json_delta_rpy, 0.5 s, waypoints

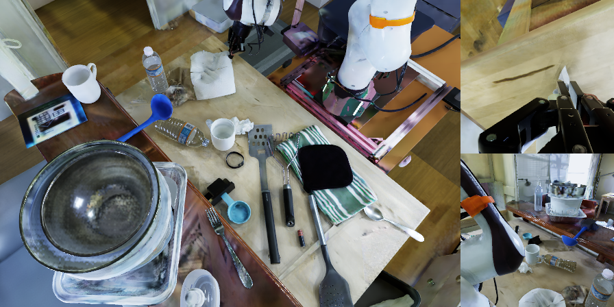R 206 -419 41, 31 -15 -94, 41 91 -1, 9. Camera 784 248 917, -29 -34 -89, -75 66 0

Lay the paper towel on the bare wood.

{"arm": {"position": {"x": 3.1, "y": -1.9, "z": -7.1}, "rotation": {"roll": 0.0, "pitch": -0.1, "yaw": 0.5}, "grip": 0.55}}
